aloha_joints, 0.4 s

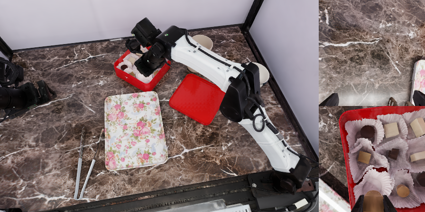R joints 42 149 147 -60 0 0, 474 -20 92, 36 29 -89, 63 -78 0, 24. L joints -7 86 65 -41 8 -22, 359 331 141, 44 -21 -88, 14 -95 29, 95. Camera -35 4 716, 48 -8 -88, -16 -99 0
[-0.123, 1.498, 1.137, -0.717, 0.143, -0.377, 1.00, 0.725, 2.606, 2.566, -1.043, 0.002, -0.001, 0.25]

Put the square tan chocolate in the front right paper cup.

[-0.123, 1.498, 1.137, -0.717, 0.143, -0.377, 1.00, 0.727, 2.584, 2.535, -1.026, -0.002, -0.002, 0.00]
